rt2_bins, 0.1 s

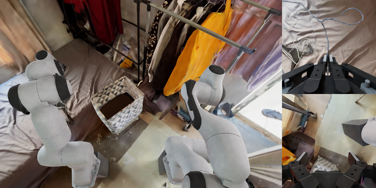R 271 -385 435, -3 4 -100, -95 31 4, 85. L 628 538 308, 30 10 -95, 69 -71 14, 4. Camera -148 -43 1296, 50 -3 -86, -4 -100 1

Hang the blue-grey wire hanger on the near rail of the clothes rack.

0 125 124 128 128 128 124 0 126 122 135 126 127 125 255
